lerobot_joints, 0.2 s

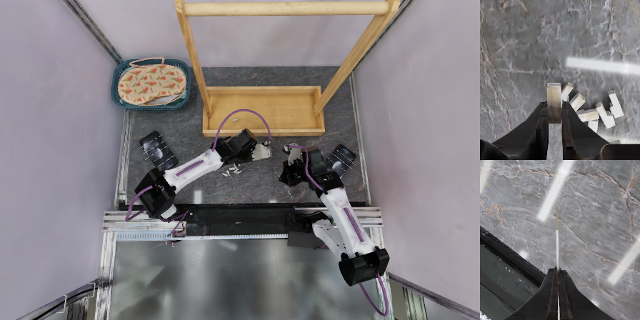R joints 20 65 47 -47 -27 -1, 181 -152 124, 20 57 -80, 53 -75 -40, 0. L joints -47 101 73 -34 10 29, 263 5 86, 17 -45 -87, -97 -23 -7, 8. Camera 47 10 1004, 21 2 -98, 9 -100 0
{"right_j1.pos": 20.3, "right_j2.pos": 64.8, "right_j3.pos": 47.1, "right_j4.pos": -46.9, "right_j5.pos": -26.9, "right_j6.pos": -1.5, "right_grip.pos": 0, "left_j1.pos": -46.8, "left_j2.pos": 101.0, "left_j3.pos": 72.7, "left_j4.pos": -34.3, "left_j5.pos": 10.3, "left_j6.pos": 28.6, "left_grip.pos": 9}

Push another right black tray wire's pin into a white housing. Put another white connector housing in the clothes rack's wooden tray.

{"right_j1.pos": 27.1, "right_j2.pos": 68.6, "right_j3.pos": 50.1, "right_j4.pos": -40.8, "right_j5.pos": -24.7, "right_j6.pos": 13.3, "right_grip.pos": 0, "left_j1.pos": -45.3, "left_j2.pos": 95.1, "left_j3.pos": 66.8, "left_j4.pos": -24.3, "left_j5.pos": 24.3, "left_j6.pos": 62.0, "left_grip.pos": 0}
